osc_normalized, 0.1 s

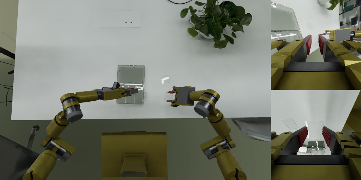R 465 -209 78, 9 37 -92, -99 13 -4, 40. L 485 -5 200, 18 -77 -61, -23 -63 74, 19. Camera 323 -14 1356, 14 0 -99, -1 -100 0

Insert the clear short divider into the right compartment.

[0.049, 0.128, 0.074, 0.155, -0.022, -0.072, 0.07, -0.008, -0.040, -0.039, 0.018, 0.009, -0.001, 0.49]
